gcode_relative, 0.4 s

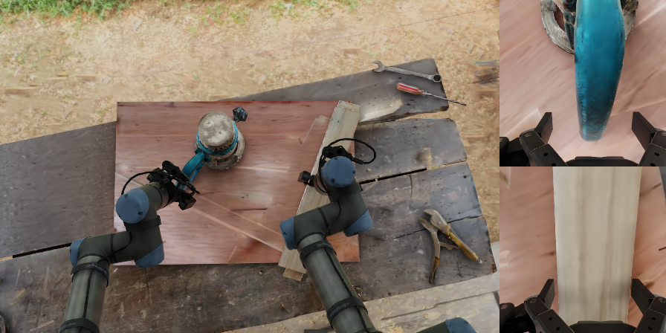R 589 -223 52, 0 0 -100, -34 -94 0, 88. L 593 200 79, 31 -25 -92, -64 -76 -1, 87. Camera 406 -6 1457, 17 0 -98, 1 -100 0

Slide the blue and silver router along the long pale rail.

T1 G91 G1 X-0.1 Y-1.1 Z-0.2
T2 G91 G1 X1.8 Y-1.7 Z-3.4
